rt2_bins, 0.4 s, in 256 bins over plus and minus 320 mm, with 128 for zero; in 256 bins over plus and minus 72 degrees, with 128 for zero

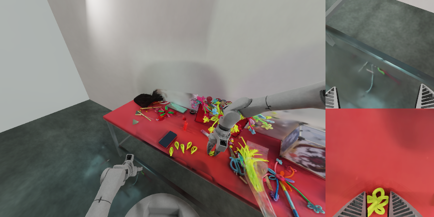R 457 -317 17, -1 0 -100, 32 95 -1, 33. L 438 245 -195, 50 3 -87, 2 -100 -2, 119. Base. Camera 46 28 646, 83 1 -55, 3 -100 3

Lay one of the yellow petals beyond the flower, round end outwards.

0 130 129 134 128 127 128 154 128 128 128 128 128 128 2 128 128 128
